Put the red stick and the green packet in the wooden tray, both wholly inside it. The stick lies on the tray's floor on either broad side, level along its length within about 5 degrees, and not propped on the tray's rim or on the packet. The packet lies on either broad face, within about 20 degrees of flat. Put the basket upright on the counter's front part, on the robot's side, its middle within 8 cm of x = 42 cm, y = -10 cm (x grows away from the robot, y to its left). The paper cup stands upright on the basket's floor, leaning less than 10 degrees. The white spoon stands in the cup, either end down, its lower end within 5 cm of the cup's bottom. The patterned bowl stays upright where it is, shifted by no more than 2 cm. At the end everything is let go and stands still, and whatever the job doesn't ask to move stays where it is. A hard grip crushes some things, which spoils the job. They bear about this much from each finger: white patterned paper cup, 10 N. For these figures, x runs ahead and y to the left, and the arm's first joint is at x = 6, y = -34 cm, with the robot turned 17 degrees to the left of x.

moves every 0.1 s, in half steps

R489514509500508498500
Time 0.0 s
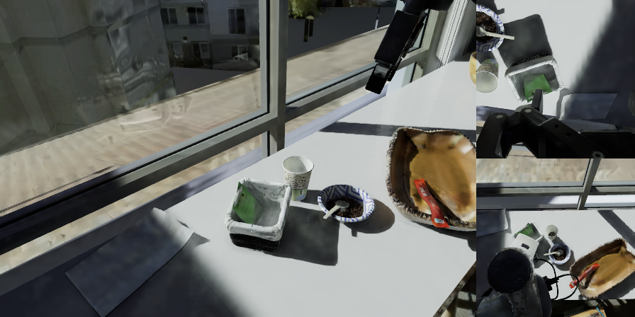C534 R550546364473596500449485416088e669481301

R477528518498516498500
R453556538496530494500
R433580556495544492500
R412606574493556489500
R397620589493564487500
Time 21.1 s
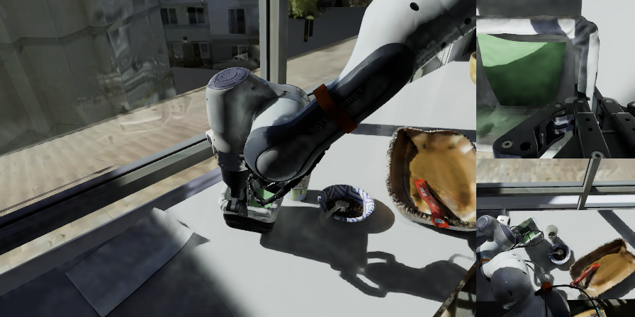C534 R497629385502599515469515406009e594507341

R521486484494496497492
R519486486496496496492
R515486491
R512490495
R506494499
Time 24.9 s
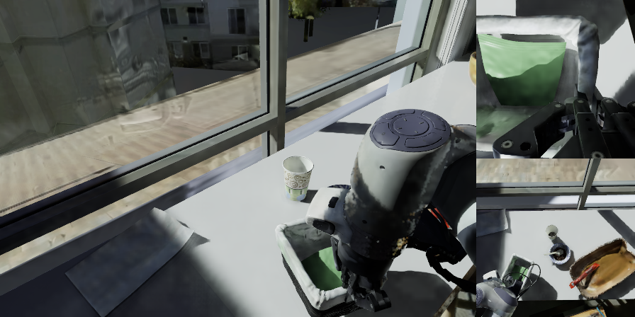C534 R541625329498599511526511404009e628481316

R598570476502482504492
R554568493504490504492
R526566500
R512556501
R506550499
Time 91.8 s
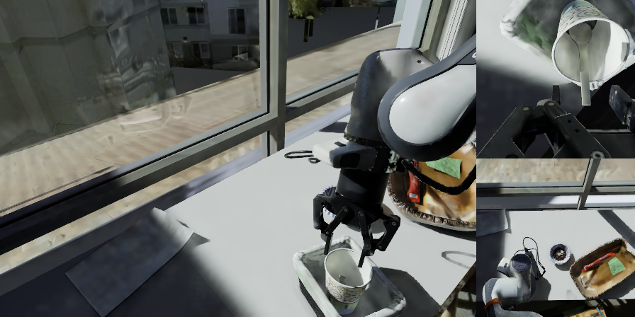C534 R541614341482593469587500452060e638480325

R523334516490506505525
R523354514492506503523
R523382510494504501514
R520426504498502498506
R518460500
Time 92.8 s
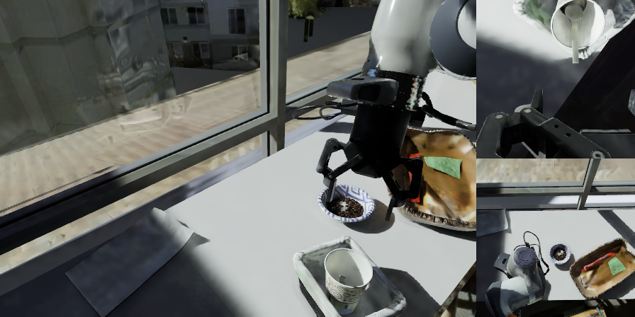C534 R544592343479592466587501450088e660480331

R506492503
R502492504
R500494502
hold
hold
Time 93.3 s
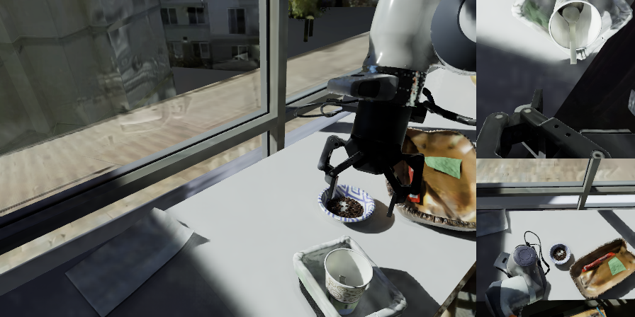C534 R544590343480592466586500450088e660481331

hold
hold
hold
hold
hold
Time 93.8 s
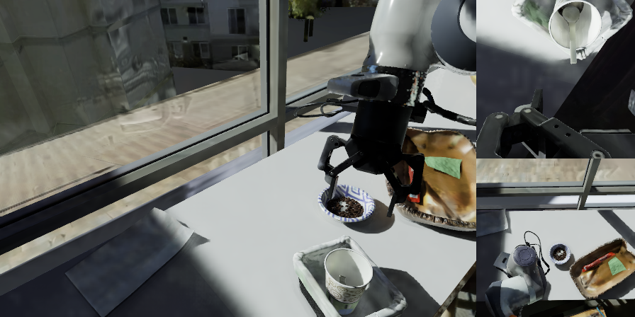C534 R544590343480592466586500450088e660481331

hold
hold
hold
hold
hold
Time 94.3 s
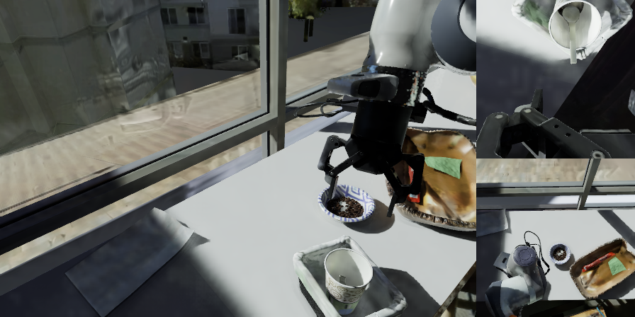C534 R544590343480592466586500450088e660481331

hold
hold
hold
hold
hold
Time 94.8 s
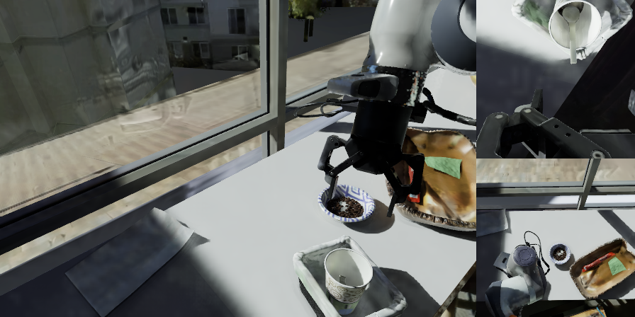C534 R544590343480592466586500450088e660481331

done
